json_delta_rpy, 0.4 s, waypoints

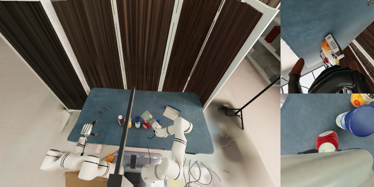R 450 -90 155, 0 0 -100, 78 62 0, 38, tips -3 100 117, -14 131 138, -22 88 97, -31 92 71, -55 89 70. L 340 373 167, 41 -71 -57, 88 15 46, 100, tips 28 65 139, 35 157 145, 43 80 90, 57 86 78, 70 89 63. Camera -99 -56 1264, 62 3 -78, 6 -100 0

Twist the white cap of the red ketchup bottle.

{"right": {"position": {"x": -0.6, "y": 0.1, "z": 10.0}, "rotation": {"roll": 0.0, "pitch": 0.0, "yaw": 0.1}, "grip": 0.00}}
